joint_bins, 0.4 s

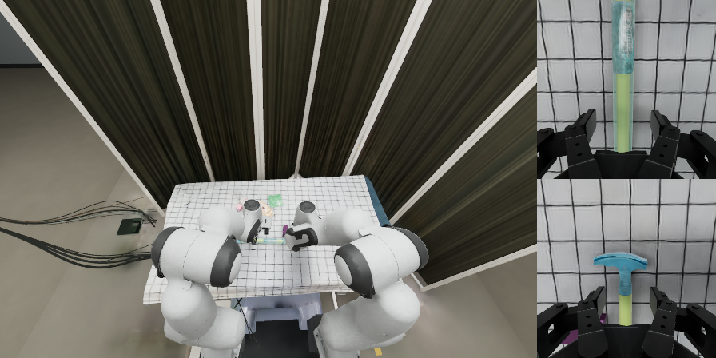R joints 7 7 11 -150 -3 157 66, 413 -116 68, 0 0 -100, -100 2 0, 49. L joints -7 7 -10 -149 3 156 27, 418 124 70, 0 0 -100, -100 2 0, 58. Camera -53 49 1141, 64 0 -77, 1 -100 0

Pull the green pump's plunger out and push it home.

131 144 124 131 119 141 135 146 127 143 131 129 136 141 123 174
